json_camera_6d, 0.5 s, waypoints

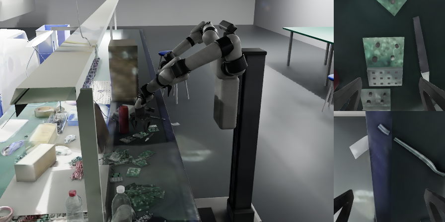R -38 -101 2277, 1 95 32, -99 5 -10, 89. L -146 102 2013, 2 93 36, 81 20 -55, 73. Camera 828, 0 -94 -34
{"right": {"position": [-0.038, -0.101, 2.277], "rotation": [0.114, 0.320, -0.941, -0.993, 0.049, -0.103], "gripper": 0.089}, "left": {"position": [-0.146, 0.102, 2.013], "rotation": [0.584, -0.301, 0.754, 0.812, 0.197, -0.549], "gripper": 0.073}}

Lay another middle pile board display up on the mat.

{"right": {"position": [-0.038, -0.101, 2.277], "rotation": [0.115, 0.321, -0.940, -0.993, 0.049, -0.104], "gripper": 0.089}, "left": {"position": [-0.127, 0.089, 1.912], "rotation": [0.546, -0.290, 0.786, 0.838, 0.189, -0.512], "gripper": 0.075}}
